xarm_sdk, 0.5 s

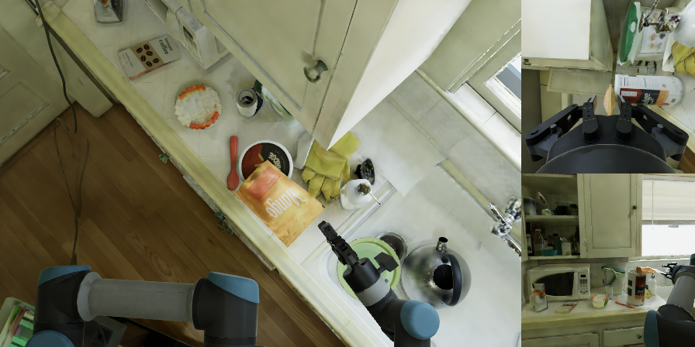R 521 -465 244, 47 87 16, 13 11 -99, 44. Camera 367 -368 1535, 16 7 -98, 41 -91 0
arm.set_servo_cartesian([520.6, -465.5, 244.4, -80.9, -3.3, -29.2])
arm.set_gripper_position(438)

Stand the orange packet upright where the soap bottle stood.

arm.set_servo_cartesian([524.3, -463.6, 239.2, -81.2, -3.8, -28.9])
